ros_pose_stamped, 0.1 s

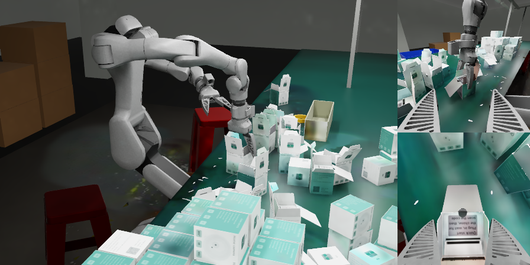R 463 143 88, 5 14 -99, 95 -31 0, 118. L 306 309 213, 63 -70 -34, -75 -67 0, 118. Camera 909 -1670 861, -32 88 -34, 94 34 0
right_pose: {position: {x: 0.4633, y: 0.1432, z: 0.0877}, orientation: {x: -0.807, y: -0.585, z: -0.061, w: 0.045}}
right_gripper: {position: 0.1183}
left_pose: {position: {x: 0.3064, y: 0.3088, z: 0.2127}, orientation: {x: 0.746, y: -0.334, z: 0.525, w: 0.236}}
left_gripper: {position: 0.1183}

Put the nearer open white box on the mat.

right_pose: {position: {x: 0.4634, y: 0.1409, z: 0.0826}, orientation: {x: -0.807, y: -0.586, z: -0.058, w: 0.041}}
right_gripper: {position: 0.1144}
left_pose: {position: {x: 0.3062, y: 0.3087, z: 0.2126}, orientation: {x: 0.746, y: -0.335, z: 0.525, w: 0.236}}
